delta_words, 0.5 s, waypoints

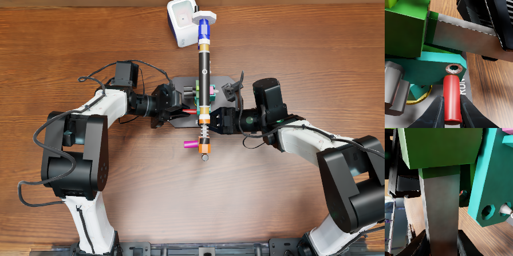R 33 807 280, -91 40 8, 41 88 26, 23. L -19 832 321, 91 42 3, 3 1 -100, 14. Camera 896, 0 95 31, 100 0 0

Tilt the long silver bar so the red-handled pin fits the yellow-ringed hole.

R right 1 up 1 away 2 tipaway 0 open 23 L up 1 away 1 tipaway 0 open 26
